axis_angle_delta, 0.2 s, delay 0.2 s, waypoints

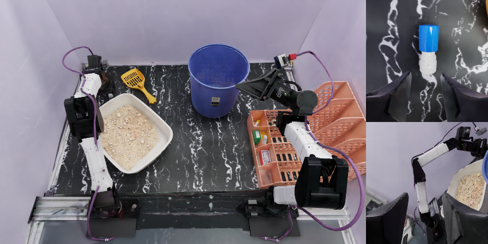R 310 -156 377, 42 87 25, 62 -8 -78, 46. L 543 401 38, 50 8 -86, 17 -99 0, 38. Camera -182 27 972, 51 1 -86, 0 -100 -1

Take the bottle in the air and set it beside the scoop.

right position: -0.1 0.0 0.0; rotation: 0.25 -0.42 0.88 0.1; gripper: 4.6
left position: -2.4 -0.5 5.7; rotation: -0.47 0.88 -0.03 0.8; gripper: 5.2
